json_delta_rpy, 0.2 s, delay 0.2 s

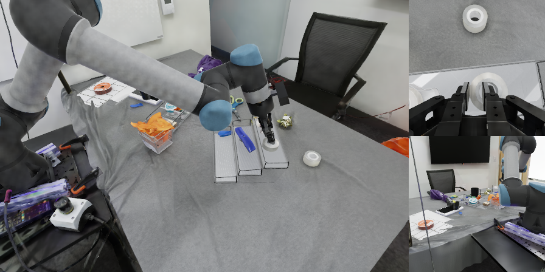R 731 -404 116, 23 -28 -93, -68 -74 5, 17. Camera 264 -727 611, 40 62 -67, 81 -58 -6

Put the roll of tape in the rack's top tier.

{"arm": {"position": {"x": -0.3, "y": -0.2, "z": 0.6}, "grip": 0.38}}
